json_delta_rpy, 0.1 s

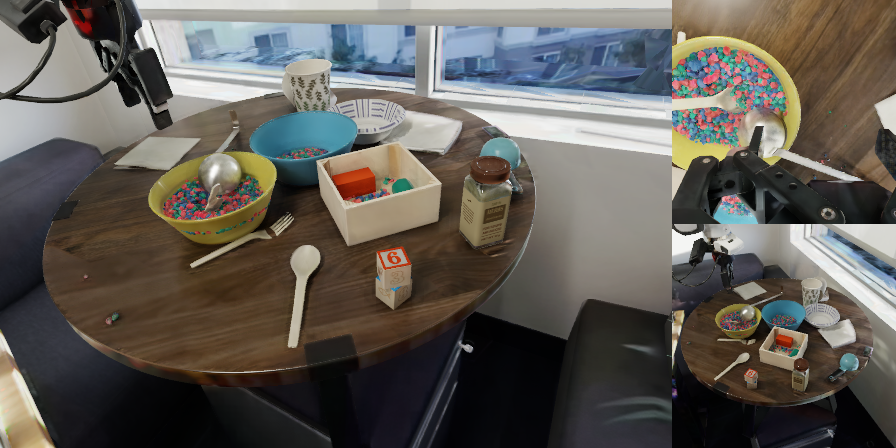R 421 1 151, 6 11 -99, 1 99 11, 88. Camera 237 -578 362, 51 60 -61, 71 -70 -10

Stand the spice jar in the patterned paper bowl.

{"arm": {"position": {"x": 7.1, "y": -12.7, "z": 0.5}, "rotation": {"roll": -0.4, "pitch": -0.1, "yaw": -1.0}}}
